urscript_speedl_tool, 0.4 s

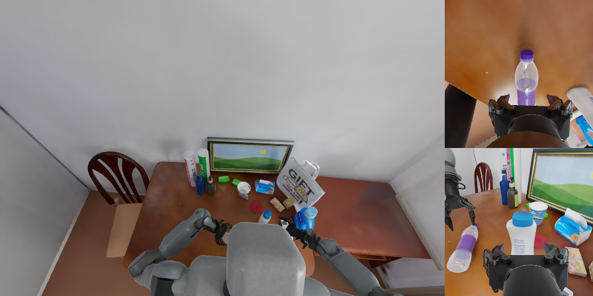R 358 1204 386, -64 52 56, 66 0 75, 88. L 80 1277 314, 53 83 -16, 55 -20 81, 89. Camera 1366, 2 78 63, 100 -3 0

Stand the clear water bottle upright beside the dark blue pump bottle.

speedl(in_tool([-0.001, 0.000, 0.000, 0.00, 0.00, 0.00]), a=5) # right
rq_move(0) # right
speedl(in_tool([-0.004, -0.003, 0.005, 0.00, -0.01, -0.01]), a=5) # left
rq_move(1) # left
